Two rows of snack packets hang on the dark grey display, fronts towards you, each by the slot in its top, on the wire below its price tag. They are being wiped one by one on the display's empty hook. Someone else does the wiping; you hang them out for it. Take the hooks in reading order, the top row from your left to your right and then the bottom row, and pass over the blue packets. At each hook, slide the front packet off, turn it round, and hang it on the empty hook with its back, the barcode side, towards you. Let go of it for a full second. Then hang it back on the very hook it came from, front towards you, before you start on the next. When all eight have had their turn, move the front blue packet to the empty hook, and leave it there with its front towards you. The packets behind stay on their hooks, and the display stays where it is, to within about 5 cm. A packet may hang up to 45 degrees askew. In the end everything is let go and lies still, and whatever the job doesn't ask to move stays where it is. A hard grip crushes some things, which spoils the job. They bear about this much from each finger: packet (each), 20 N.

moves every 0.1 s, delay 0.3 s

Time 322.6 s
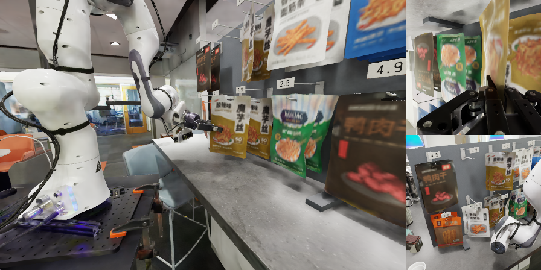C512 R523536424589525462539498592008e429422389

R516500494497501500500
R516500493497500500500
R515500493496500500500
R512500491496501501500
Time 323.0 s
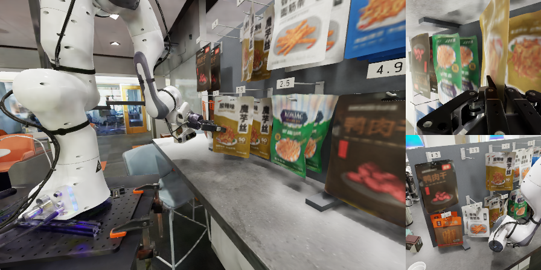C512 R526537426589525462540497592008e432424389

R510500491496501501500
R508499490496501501500
R507499489496501501500
R506499489496501501500
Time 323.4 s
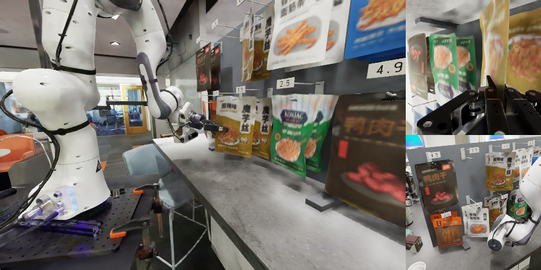C512 R529537427589525463540496592008e434424389

R506500489496501501500
R505500490496500500500
R504500494
R502500497
